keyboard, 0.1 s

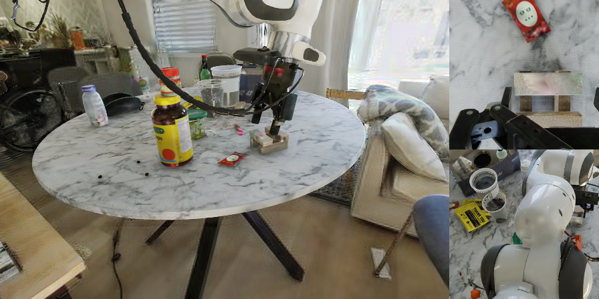R 84 229 556, -27 96 -11, -36 0 93, 88. Camera 280, -2 45 89, 100 6 0

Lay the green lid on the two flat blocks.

> a3 r3 w6 e4 l1
